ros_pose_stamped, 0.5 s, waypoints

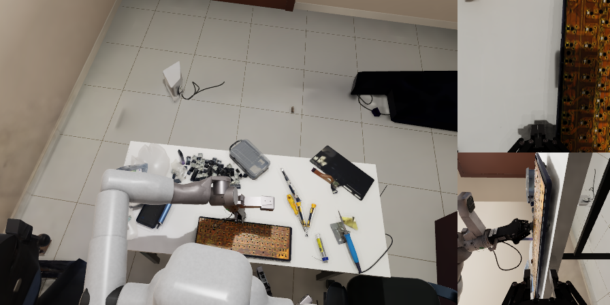R 158 -153 15, 92 38 0, 0 0 -100, 26. L 353 -82 16, 2 -31 -95, -100 -4 -1, 0. Camera 1 -36 1215, 46 3 -89, 10 -100 2
right_pose: {position: {x: 0.1585, y: -0.1532, z: 0.0148}, orientation: {x: -0.588, y: 0.393, z: -0.393, w: 0.588}}
right_gripper: {position: 0.0263}
left_pose: {position: {x: 0.3531, y: -0.0817, z: 0.0157}, orientation: {x: 0.713, y: -0.684, z: 0.115, w: 0.106}}
left_gripper: {position: 0.0000}

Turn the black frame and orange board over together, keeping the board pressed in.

right_pose: {position: {x: 0.1680, y: -0.1453, z: 0.0159}, orientation: {x: -0.587, y: 0.393, z: -0.393, w: 0.589}}
right_gripper: {position: 0.0265}
left_pose: {position: {x: 0.3328, y: -0.0756, z: 0.0158}, orientation: {x: 0.694, y: -0.703, z: 0.107, w: 0.110}}
